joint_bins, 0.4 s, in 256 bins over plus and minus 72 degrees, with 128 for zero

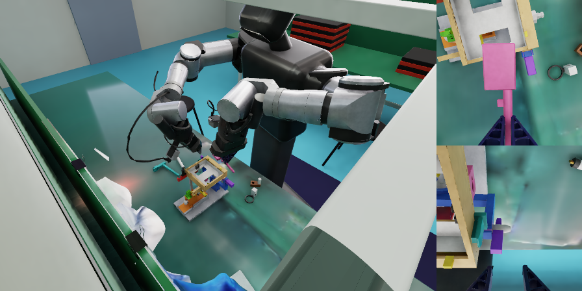R joints -99 -27 91 -58 -116 93 -55, 336 -73 189, -35 -9 -93, 26 -97 -1, 28. L joints -105 78 -85 -118 -69 -68 -62, 323 134 297, 0 -25 -97, -100 1 0, 7. Camera 644 618 871, -39 -65 -65, -86 51 0

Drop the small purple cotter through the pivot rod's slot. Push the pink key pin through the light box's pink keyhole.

124 107 126 89 140 110 127 75 128 128 128 128 128 128 128 0
